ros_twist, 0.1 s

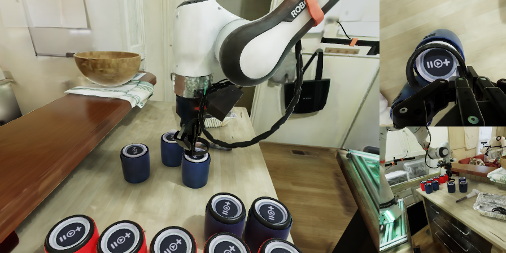R 568 202 132, 2 -8 -100, 2 100 -8, 6. Camera 372 624 440, 38 -80 -45, -89 -45 4

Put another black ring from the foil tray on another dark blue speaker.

twist: {linear: {x: 0.000, y: 0.000, z: 0.000}, angular: {x: 0.00, y: 0.00, z: 0.00}}
gripper: {position: 0.000}
